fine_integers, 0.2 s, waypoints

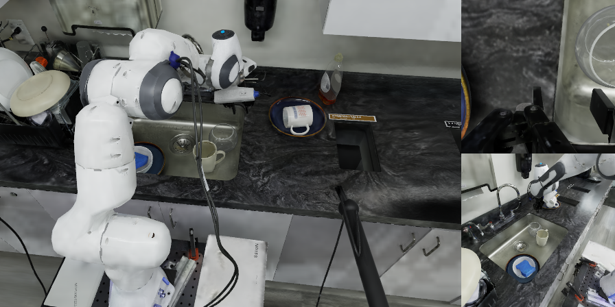R 651 -209 67, 8 -17 -98, -2 98 -17, 47. Camera -263 -297 944, 62 9 -78, 14 -99 0
65096,-20910,6735,-484,30516,-2642,4652

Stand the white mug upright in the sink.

63940,-26265,10292,-1709,29545,-7299,4617
